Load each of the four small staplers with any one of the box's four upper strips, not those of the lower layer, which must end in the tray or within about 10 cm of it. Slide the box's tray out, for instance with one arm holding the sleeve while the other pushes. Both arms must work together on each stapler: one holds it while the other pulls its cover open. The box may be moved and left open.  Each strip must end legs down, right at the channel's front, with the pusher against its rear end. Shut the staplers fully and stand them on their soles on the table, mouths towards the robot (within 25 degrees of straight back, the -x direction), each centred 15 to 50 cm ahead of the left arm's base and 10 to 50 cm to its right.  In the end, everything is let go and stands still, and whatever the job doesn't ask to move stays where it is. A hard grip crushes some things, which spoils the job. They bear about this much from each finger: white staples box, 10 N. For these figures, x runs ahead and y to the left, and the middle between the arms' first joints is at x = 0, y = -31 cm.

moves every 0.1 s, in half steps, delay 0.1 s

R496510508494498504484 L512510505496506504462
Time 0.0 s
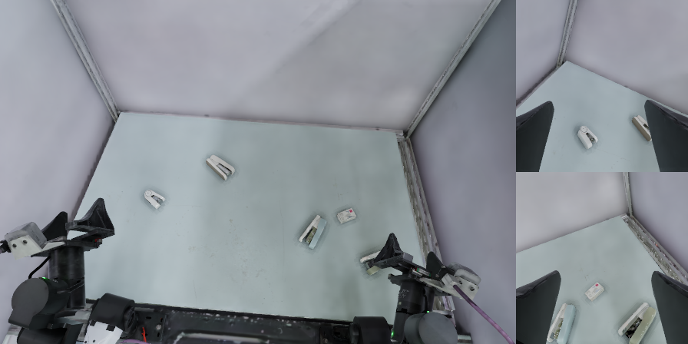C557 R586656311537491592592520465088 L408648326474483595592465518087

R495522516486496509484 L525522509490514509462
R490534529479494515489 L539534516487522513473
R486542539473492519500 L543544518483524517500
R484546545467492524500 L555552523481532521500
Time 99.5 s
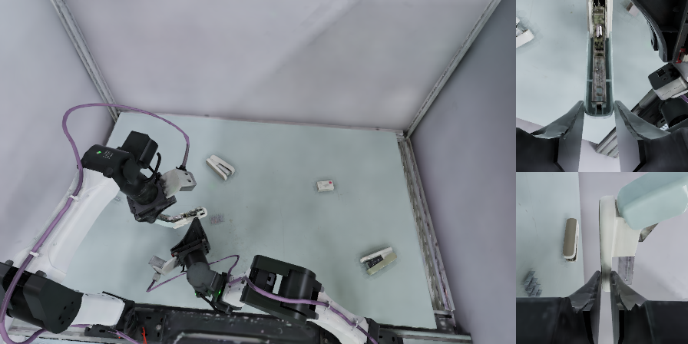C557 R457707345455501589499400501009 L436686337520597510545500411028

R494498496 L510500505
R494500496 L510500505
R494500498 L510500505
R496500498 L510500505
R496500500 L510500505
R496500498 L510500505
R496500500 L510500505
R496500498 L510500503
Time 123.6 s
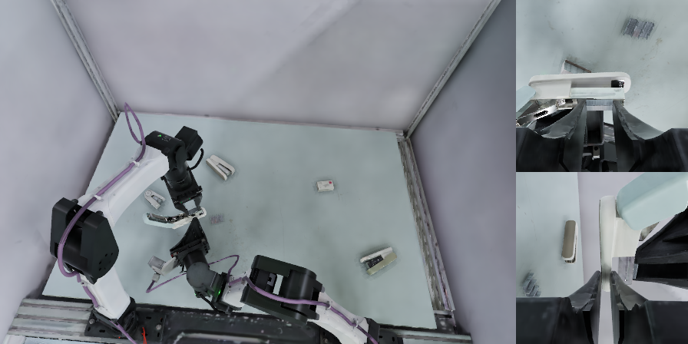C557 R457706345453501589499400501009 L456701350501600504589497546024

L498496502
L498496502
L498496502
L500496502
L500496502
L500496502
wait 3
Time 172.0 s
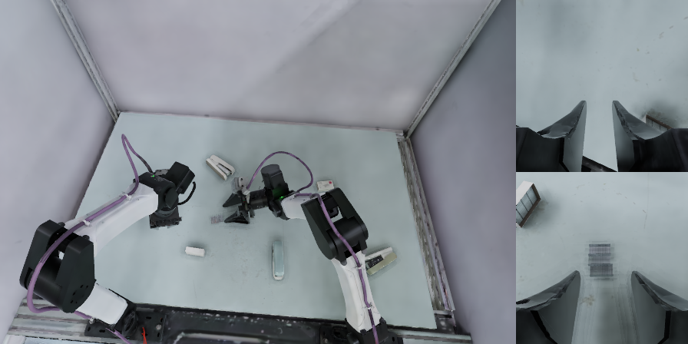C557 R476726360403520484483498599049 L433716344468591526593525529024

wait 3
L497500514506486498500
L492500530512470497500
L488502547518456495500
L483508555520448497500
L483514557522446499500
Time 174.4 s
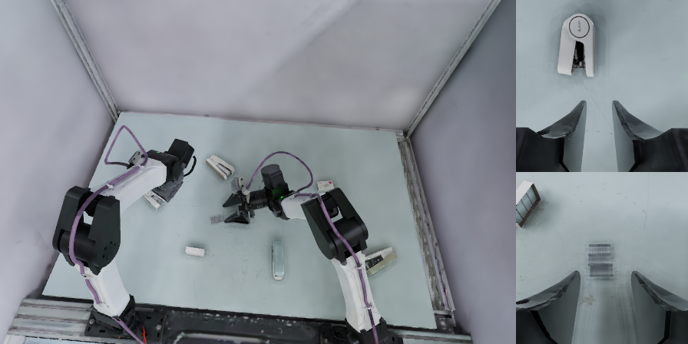C557 R476726360403520484483498599049 L429719372453583530545493589024

L488518501
L488516499498496504500
L488518495496498504500
L488518493494498504500
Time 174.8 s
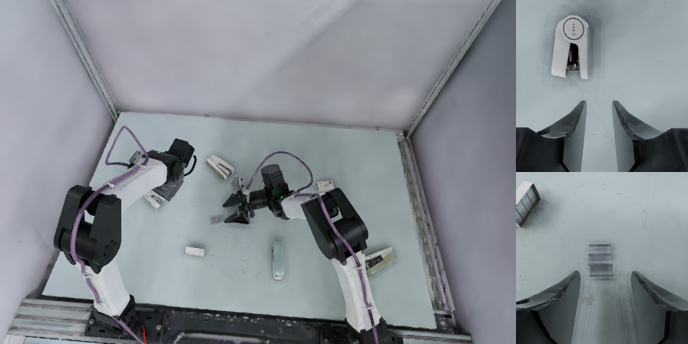C557 R476726360403520484483498599049 L430719373453583531544491589024

L488518493494498506500
L489518491494498506500
L491514490494498504500
L496508492
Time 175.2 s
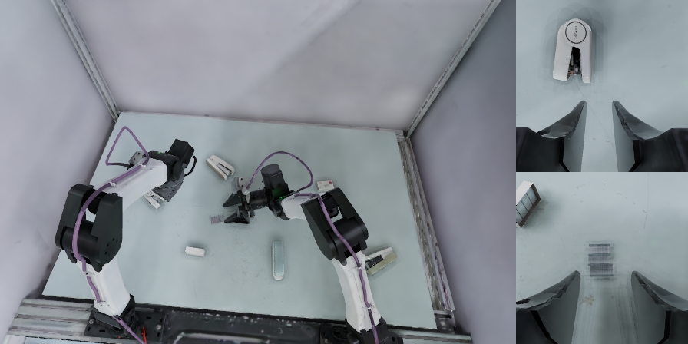C557 R476726360403520484483498599049 L429721374452582530543492590024

L498504492
L498504492
L498504492
L498504492
L498504494
hold
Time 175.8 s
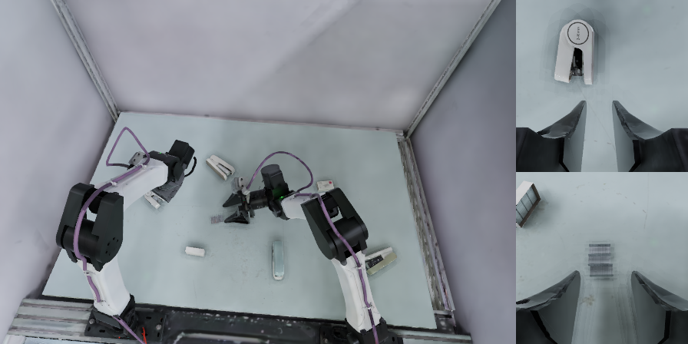C557 R476726360403520484483498599049 L428721373451582530543493590024

hold
R494500496500498502500 L500514500502508496500
R486502493 L498526502504516494500
R483502491 L496530498504514492500
R483504489498496502500 L500514508507514490500
R485508489 L509498522511508489500
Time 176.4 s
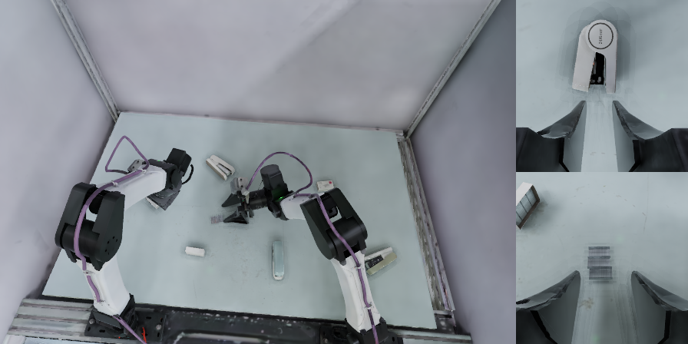C557 R475726359403520483482496598049 L425728369450583526545499589024

R490512493 L511494523511506489500
R492510496 L513490523511504489500
R492508496 L511494521510504491500
R490508497500496500500 L511500517508504492500
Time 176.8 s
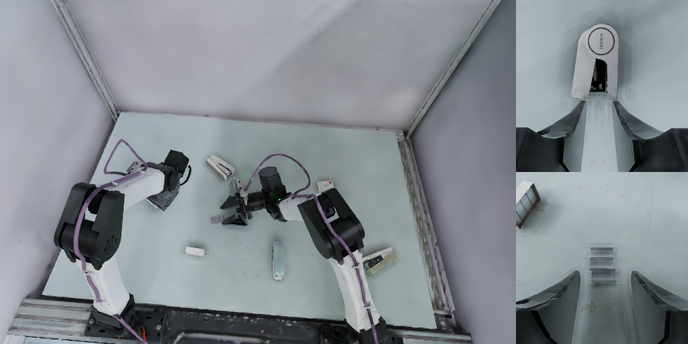C557 R474728359403519483482497598049 L424730370451583528545497589024

R490506497 L511500517506504492500
R490506497 L509504514504504492500
R490504499 L509508512502504494500
R490500501 L511508511502504494500
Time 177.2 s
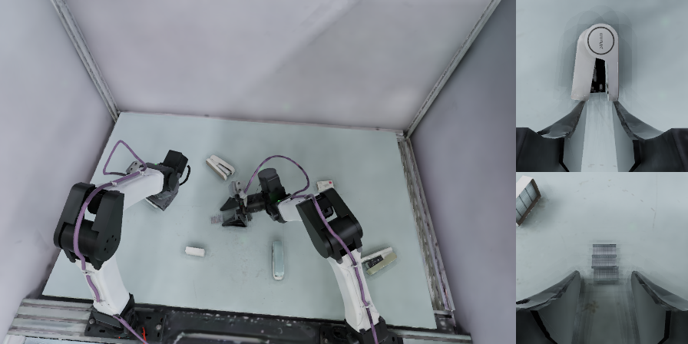C557 R474730358404520482481498598049 L423730370451583529544495590024

R490498501 L513508509502506494500
R490498501 L513504509502506494500
R490498501 L513500509504506494500
R490498501 L513498511504506494500
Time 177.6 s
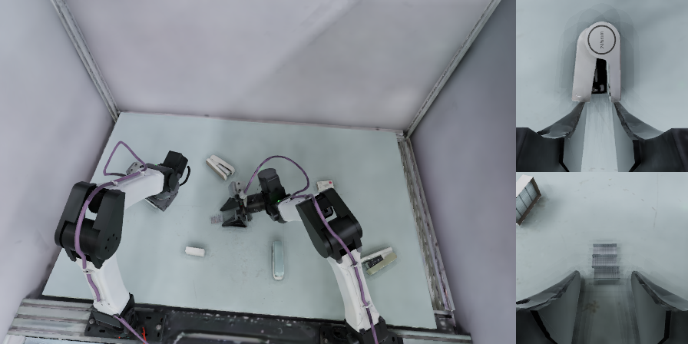C557 R474730358404520482481499598049 L423731370451583528544496590024

R490498501 L513498511504506494500
R492498500 L511498511504504494500
R494498500 L508498508502502494500
L506498506
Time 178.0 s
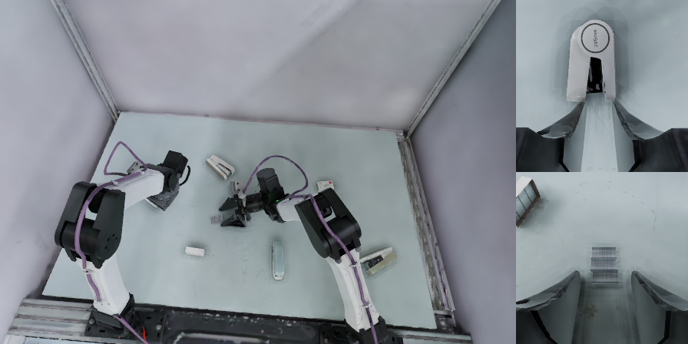C557 R473730358404520481481498598049 L424732371453583530546494589024

L504496502
L502496504
L500496504
L500494504
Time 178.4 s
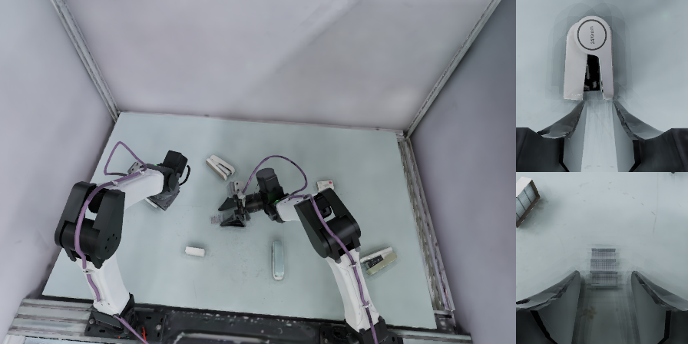C557 R472730358404519481480497598049 L425732371455584530546494589024

L500496504
L500496502
L500496502
L500496504
L500496504
L500496502
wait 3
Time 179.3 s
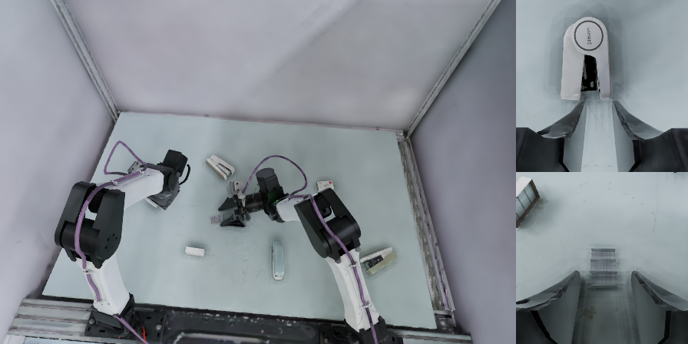C557 R472730358404520481480497598049 L425731372455584530546493589024

R500498500498500500460 L494496504500502502500
R502498500498500500460 L490494509
R500498500498500500462 L487492515
R502500500498500500477 L485492517500500500500
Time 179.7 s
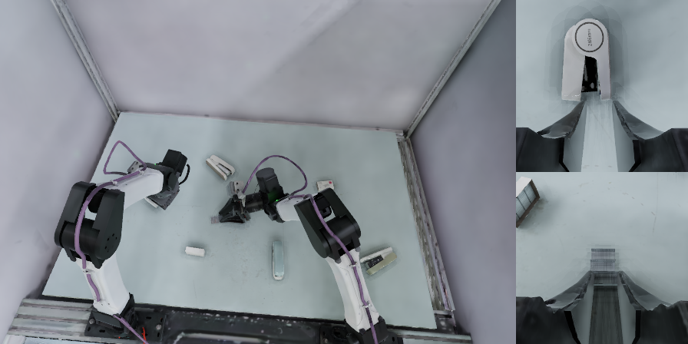C557 R472730358404520481480497598023 L424731372455584530546493589024

R500498498498500500477 L491496513
R500498500498500500477 L494502506
R500498500 L500508498496504502476
R500498500 L500510496496504502476
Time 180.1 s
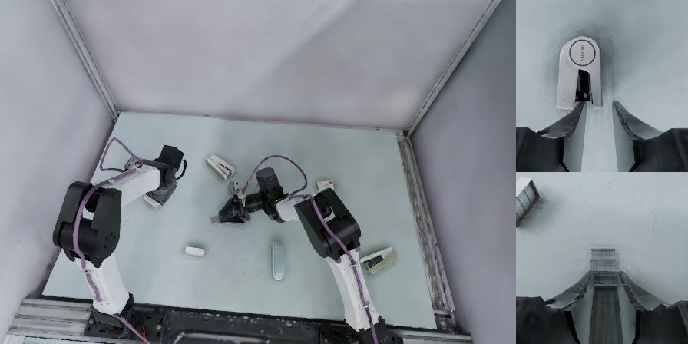C557 R472730358404520481480497598023 L423729375454583531545491589019

R502500500 L500510496496504502485
L500510496496504502492
L500510496496502500492
L502510496496502500492
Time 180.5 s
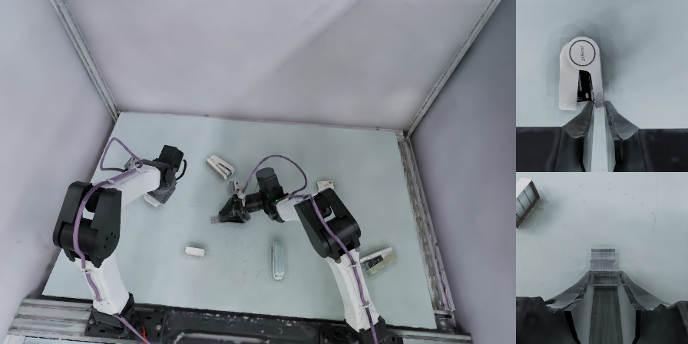C557 R472730358404519481480498598023 L423729375454583531545492589009

R502494498 L500508496
R506490496498500498490 L500508496
R508484496 L502508496
R508476498 L502508496
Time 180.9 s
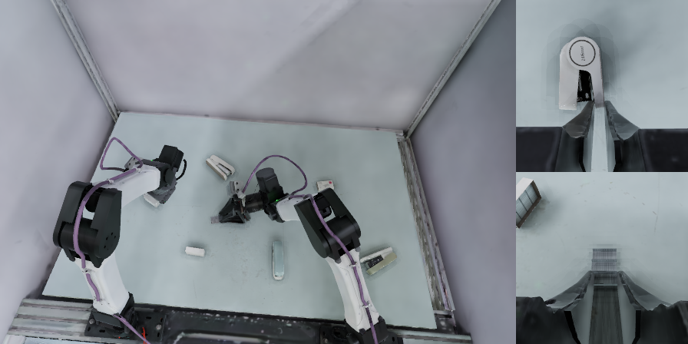C557 R472730358404519480480499598023 L423729375454583531546492588009

R508468500 L502508496
R506460504504500500490 L500508496
R506462506506500502490 L499498490496500500492
R504462508508500504490 L499492486494500500492
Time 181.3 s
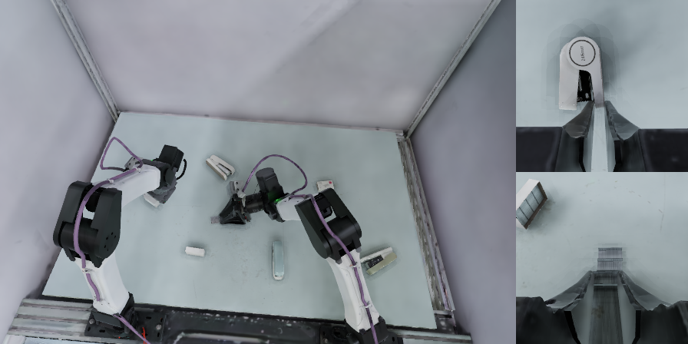C557 R473730356404520479479503598023 L423729375454583531546493588009

R503462510512500505490 L497486484492500500492
R501462510512502505490 L499480488496500500492
R501462510512502505490 L500476492
R501462510512502505490 L500470500
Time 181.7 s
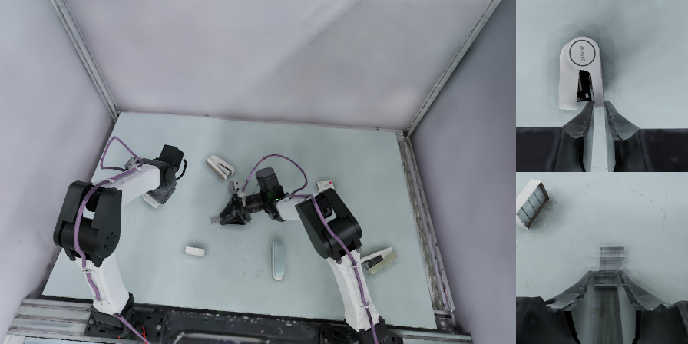C557 R473730356404520479479504598023 L423729374454584529546494588009

R503466510512502503490 L502466504504500500492
R502478508508500504490 L503460512508500498492
R504498504 L503464514510500497492
R504512498 L503464514510498497492
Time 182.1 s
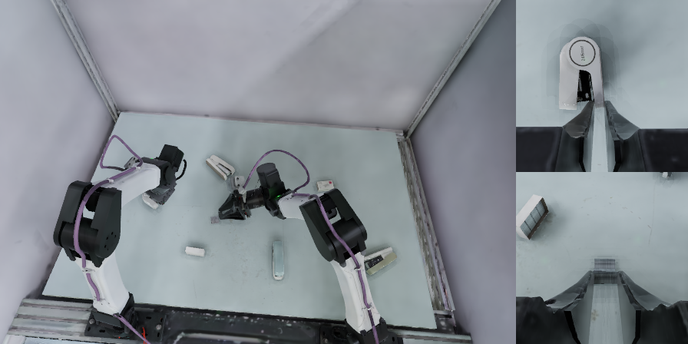C557 R473723358404519480479497598023 L422729372454585527546497589009

R502516496 L503464514510498499492
R502516494 L503464514510498499492
R500514494 L503466514510498497492
R500514494 L503468512510498499492
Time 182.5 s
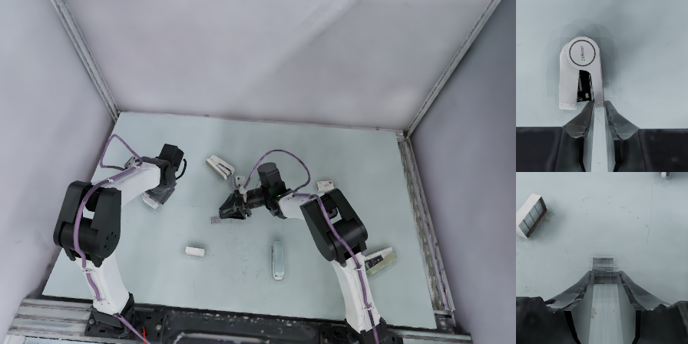C557 R473723358404519481480497598023 L422728372454585527546497589009

R500512496 L503470512510498499492
R500512496 L501472510510498499492
R500512496 L500476508508500500492
R500512496 L500480506506500500492
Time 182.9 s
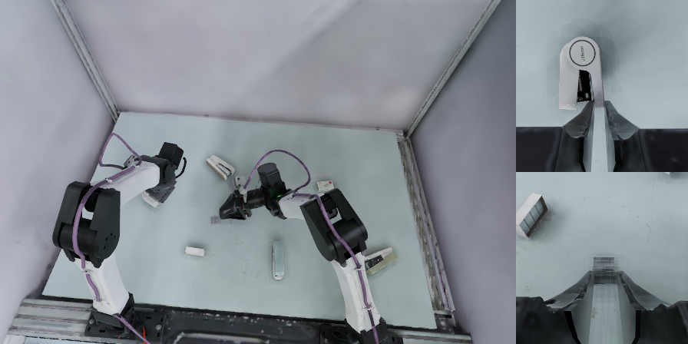C557 R473723358404519481480497598023 L423726373454584528546496589009

R500510496 L500490504
R500506498
L500504498
L500504498
